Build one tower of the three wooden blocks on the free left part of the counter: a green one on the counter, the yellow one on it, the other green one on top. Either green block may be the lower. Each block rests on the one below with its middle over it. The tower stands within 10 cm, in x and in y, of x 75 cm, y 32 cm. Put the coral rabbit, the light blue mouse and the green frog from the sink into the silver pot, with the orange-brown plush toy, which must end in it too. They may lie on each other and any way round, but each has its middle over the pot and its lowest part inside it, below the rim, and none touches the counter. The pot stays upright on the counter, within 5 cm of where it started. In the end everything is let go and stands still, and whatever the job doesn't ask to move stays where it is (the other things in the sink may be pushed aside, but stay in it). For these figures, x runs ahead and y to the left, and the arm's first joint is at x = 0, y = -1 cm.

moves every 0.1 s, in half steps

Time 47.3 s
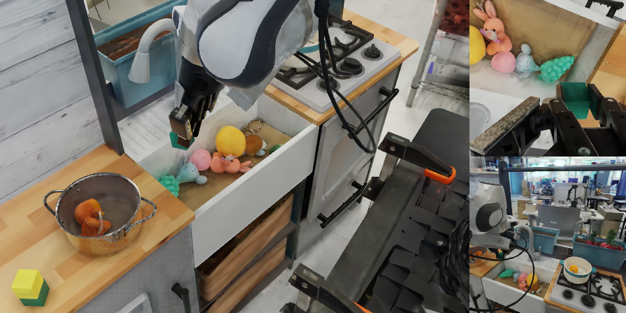C547 R480646401479598500460492409028e565504362

R439434405505486506490
R438452417505488506490
R454470445505492506490
R452476450506492508490
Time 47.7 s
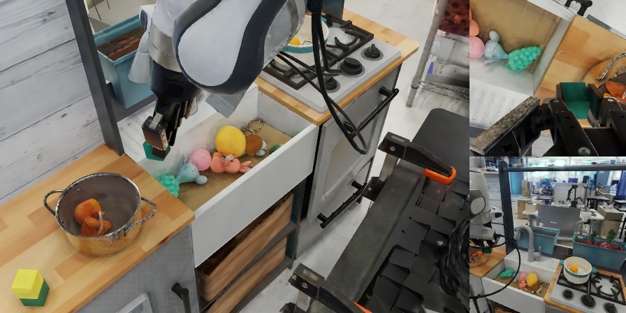C547 R473639388478598500467492406028e562497356

R446478448506492508490
R438478439507490510490
R445480451506494508490
R444482447506492508490
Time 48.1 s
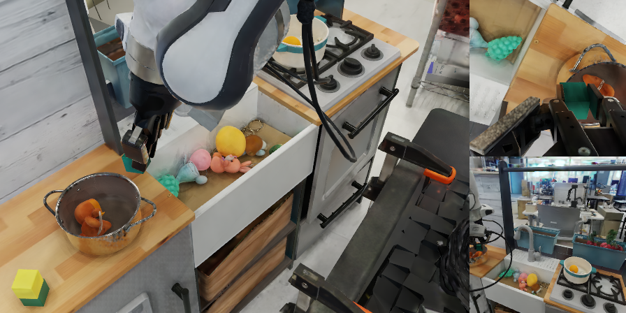C547 R466637379477597500472493404028e559496352

R440486444506492508490
R433488439509490509490
R443490454508492507490
R440492453509492509490
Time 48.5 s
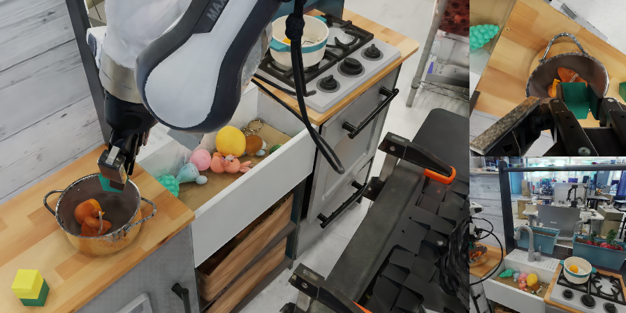C547 R459636369475597499478494403028e555496348

R434490454509492509490
R426490447509490509490
R435492460506494508490
R430496456507492510490
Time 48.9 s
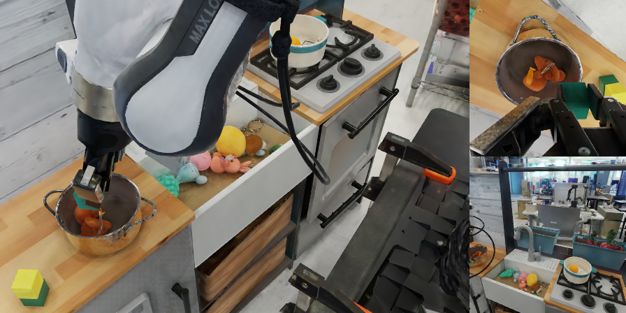C547 R453634360474597499483495402028e552496344

R427498455507492510490
R421502447507490510490
R429504458506492508490
R425508454506492508490
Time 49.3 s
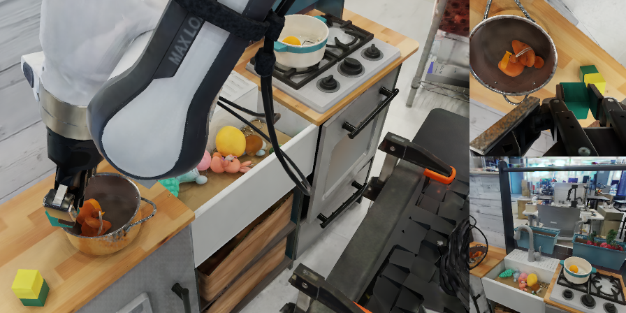C547 R446632352472596500489496401028e548496339

R423512450506492508490
R418514444506490508490
R430514456506492508490
R436534464505494506490
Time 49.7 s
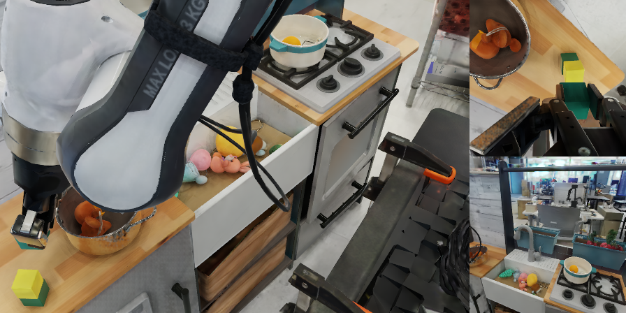C547 R439632343470595500494498400028e545499335

R443548474505496506490
R446556479505496506490
R453550485503496507490
R459548493503498507490
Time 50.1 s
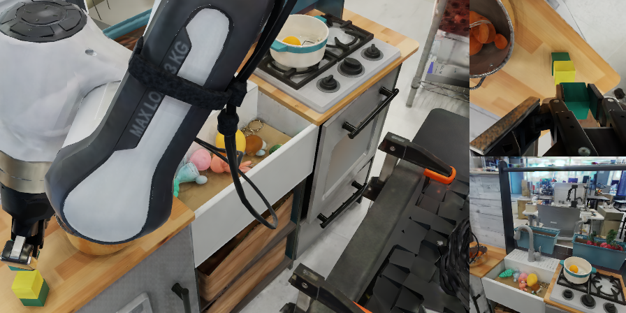C547 R436638339470595500497499400028e541504333

R463544502503500507490
R467542505503502507490
R467538505503502507490
R468536502502502508490
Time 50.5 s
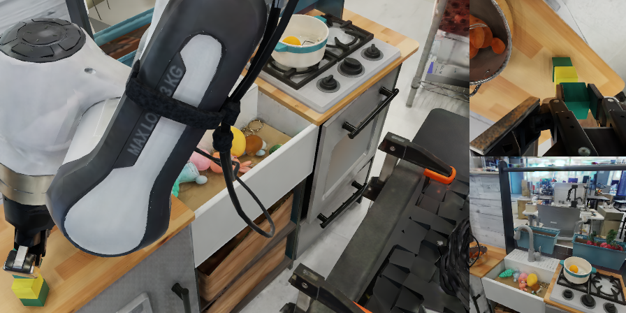C547 R435642339471596500497499400028e540507332

R468532502502500508490
R468528502503500510490
R474524501503500510490
R478524500503500510490
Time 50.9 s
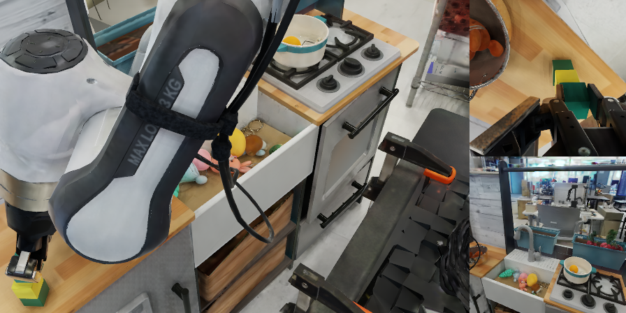C547 R435645339471596500497499400028e539509333

R478520500502500508490
R478516500502500508490
R476512500503500507490
R474510501503500507490
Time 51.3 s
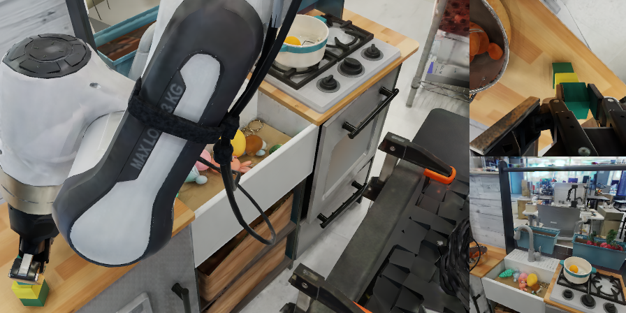C547 R435646339471596500497498400028e539510333

R474510501503500507490
R474510501502500508490
R478510500502502508490
R484510499501502506490
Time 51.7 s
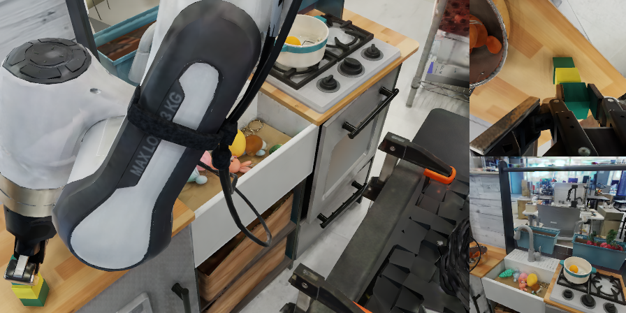C547 R433646339468595500497499400028e539512332

R491508500
R496504500
hold
R499496503
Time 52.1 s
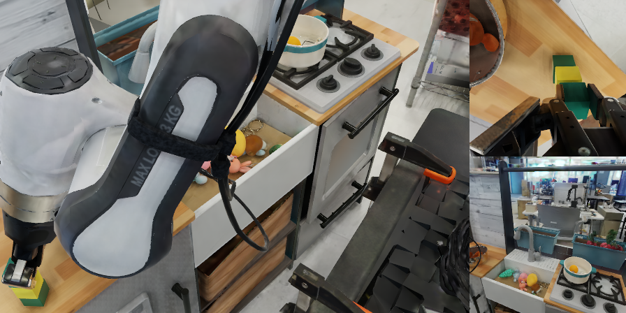C547 R432648339467594501496499400028e538513332

R501496502
R503496501
R504498500
R504498500
R504498500
R504498500
R504498500
R504498500
R504498500
R504498500
R504498500
R504498500
R504498500
R505498497499500498521
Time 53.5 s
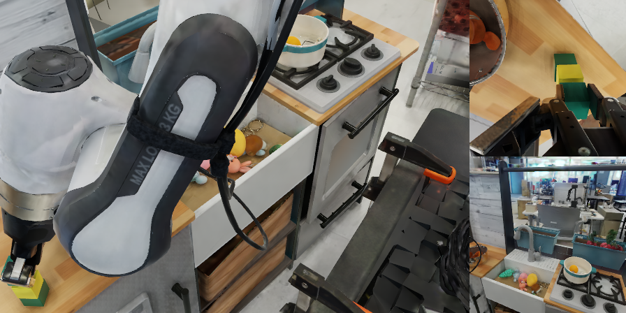C547 R432647339467594501496500400028e538513332

R505498497499500498521
R505498497499500498521
R504498498499500498512
R504498498
